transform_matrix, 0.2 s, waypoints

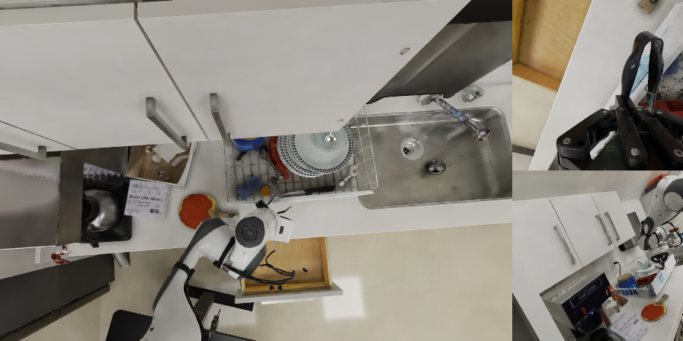R 679 -241 201, 13 -18 -98, 76 65 -2, 7. Camera 670 -182 1167, 16 3 -99, 19 -98 1
matrix: -0.633 0.763 0.129 0.679 0.742 0.646 -0.179 -0.241 -0.220 -0.018 -0.975 0.201; gripper: 0.007

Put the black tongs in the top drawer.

matrix: -0.599 0.792 0.115 0.631 0.778 0.610 -0.150 -0.249 -0.189 -0.001 -0.982 0.192; gripper: 0.000
